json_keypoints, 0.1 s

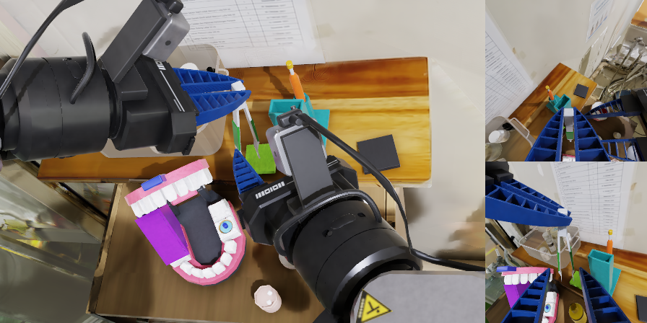R 429 -12 166, 72 62 -30, 57 -79 -25, 39. L 468 3 232, 46 -63 -63, -80 -60 1, 13. Camera 151 -195 717, 42 31 -85, 14 -95 -28
{"right": {"points": [342.1, -86.7, 202.6, 412.3, 10.8, 173.5, 445.9, -35.7, 158.8]}, "left": {"points": [413.2, 78.1, 307.6, 455.0, -6.8, 232.0, 481.3, 12.8, 231.7]}}

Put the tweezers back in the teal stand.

{"right": {"points": [342.1, -86.7, 202.6, 412.1, 11.0, 173.6, 446.1, -36.0, 158.7]}, "left": {"points": [416.9, 79.3, 302.6, 459.3, -5.6, 228.5, 476.0, 5.4, 228.2]}}
